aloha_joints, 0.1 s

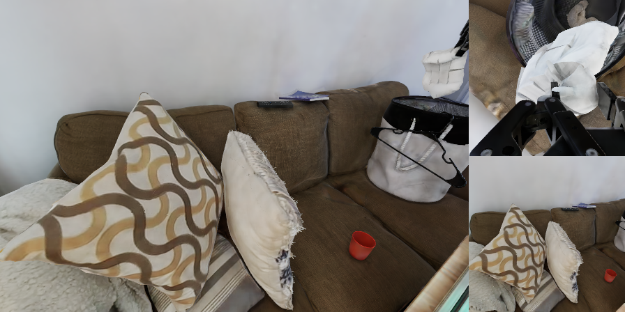R joints -38 19 -13 -83 5 121 -89, 494 -555 700, 21 -26 -94, -56 76 -33, 44. Camera 138 671 791, 69 -45 -56, -51 -86 6
[-0.657, 0.325, -0.226, -1.453, 0.088, 2.114, -1.545, 0.49]

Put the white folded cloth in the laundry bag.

[-0.728, 0.415, -0.231, -1.344, 0.130, 2.069, -1.662, 0.07]
